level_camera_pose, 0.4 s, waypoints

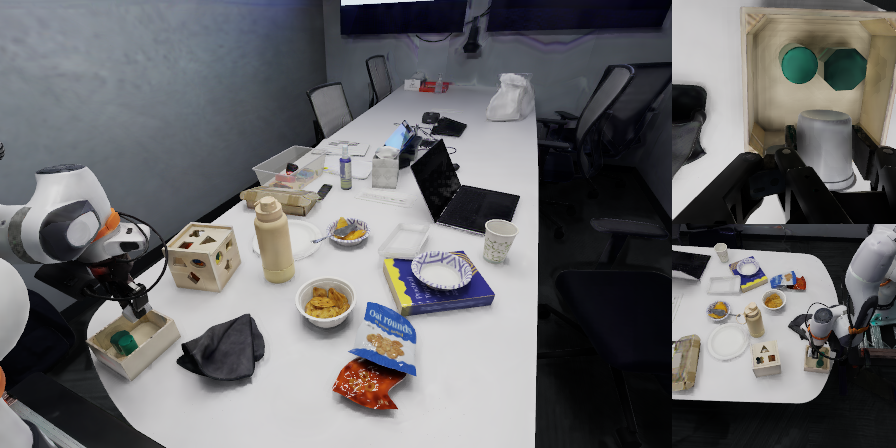R -483 542 529, -1 100 1, -89 -2 46, 42. Camera 649, -2 53 85, 100 4 0
R379635382499600501411498546042

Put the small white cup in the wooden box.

R380639382500600500412500547002
